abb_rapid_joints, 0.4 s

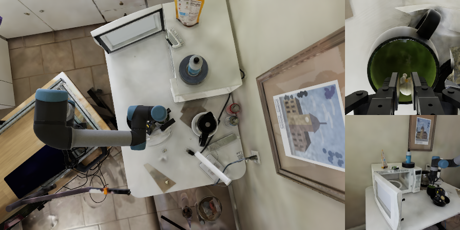R joints -195 -70 104 -124 -90 52, 583 -14 152, 0 0 -100, -92 -39 1, 13. Camera 629 -106 1525, 1 6 -100, 97 -22 0
MoveAbsJ [-194.7,-70.3,104.2,-123.6,-90.0,52.3], vmax, fine, tool0;
g_MoveTo 13.0;

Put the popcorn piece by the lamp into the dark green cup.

MoveAbsJ [-194.7,-69.3,104.7,-125.3,-90.0,52.4], vmax, fine, tool0;
g_MoveTo 13.2;
